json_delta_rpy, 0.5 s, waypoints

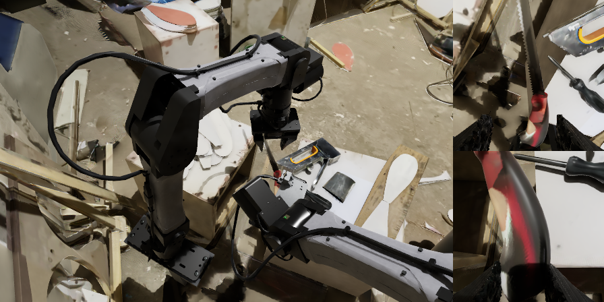R 182 38 64, 57 14 -81, 9 -99 -11, 32. L 291 110 150, -1 -6 -100, 51 -86 5, 48. Camera -124 4 704, 51 28 -81, 48 -87 0

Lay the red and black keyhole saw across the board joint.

{"right": {"position": {"x": 0.1, "y": -0.3, "z": 0.0}, "rotation": {"roll": 0.0, "pitch": -0.1, "yaw": -0.1}, "grip": 0.00}, "left": {"position": {"x": -23.2, "y": -39.3, "z": -34.5}, "rotation": {"roll": 0.0, "pitch": 4.9, "yaw": -0.2}}}
